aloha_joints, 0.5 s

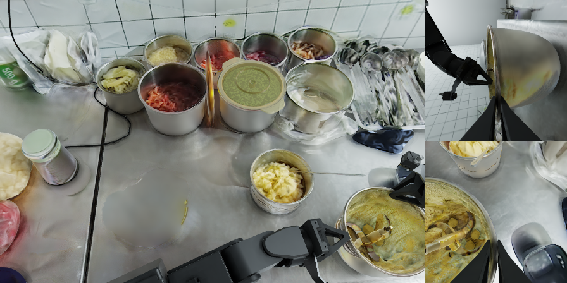R joints -25 70 40 -82 -54 50 33, 379 -401 130, 30 44 -85, 84 -54 1, 10. L joints 26 -2 -70 89 -68 -17 11, 290 -252 135, 14 -97 -20, -2 20 -98, 6. Camera 106 28 790, 56 -4 -83, -7 -100 0
[0.458, -0.034, -1.219, 1.552, -1.178, -0.302, 0.199, 0.06, -0.445, 1.225, 0.705, -1.429, -0.935, 0.871, 0.570, 0.10]

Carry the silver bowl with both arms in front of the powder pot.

[0.457, -0.022, -1.226, 1.534, -1.182, -0.302, 0.199, 0.00, -0.435, 1.230, 0.710, -1.416, -0.941, 0.866, 0.572, 0.00]
